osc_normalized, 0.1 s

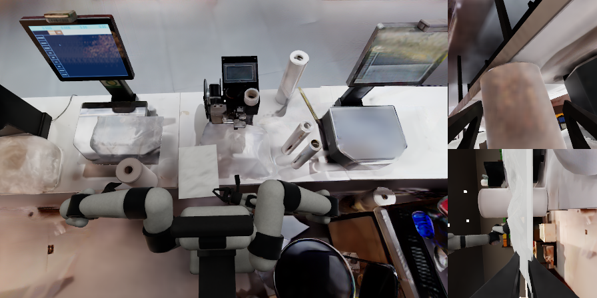R 182 21 103, 33 94 -3, -2 -2 -100, 5. L 194 466 81, 55 -39 -74, 75 61 24, 81. Camera -15 -30 1208, 35 0 -94, -2 -100 -1

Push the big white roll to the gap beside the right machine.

[0.005, -0.144, 0.007, -0.004, 0.004, 0.005, 1.00, 0.019, -0.037, -0.032, -0.025, -0.001, -0.027, -0.81]
